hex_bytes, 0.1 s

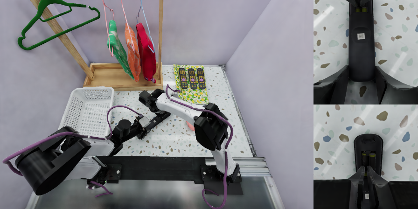R 41 664 291, 39 86 33, 61 3 -79, 3. L -56 685 210, 72 45 53, 60 -1 -80, 47. Camera 703, 0 88 47, 100 0 0

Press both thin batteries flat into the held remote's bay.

7FC7FC7FE800800800F75800800800800800800FE9
